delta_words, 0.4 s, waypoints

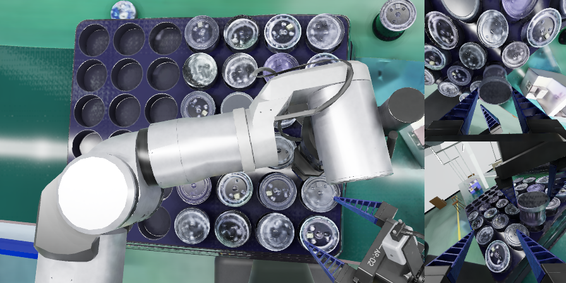R 83 689 -91, -83 32 47, 56 39 73, 96. L 88 698 31, 2 100 -2, 76 0 66, 70. Camera 901, -16 98 7, 99 16 0

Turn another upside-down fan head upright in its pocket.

R up 1 tipaway 0 close 1 L left 18 up 35 near 24 tipnear 10 ccw 5 close 15
